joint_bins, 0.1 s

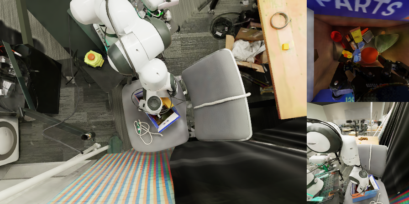R joints -6 52 -1 -127 31 183 56, 470 -115 -292, 5 -5 -100, 99 -9 5, 88. Camera 508 -150 942, -7 6 -100, 65 76 0

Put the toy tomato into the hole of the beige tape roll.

133 130 124 132 128 123 130 255
